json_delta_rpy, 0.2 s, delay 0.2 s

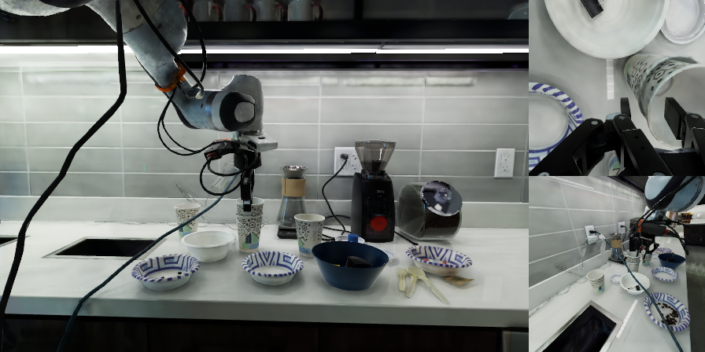R 630 310 152, 10 18 -98, 54 82 21, 38. Camera 255 -408 319, 51 85 -10, 86 -51 1

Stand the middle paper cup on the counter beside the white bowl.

{}
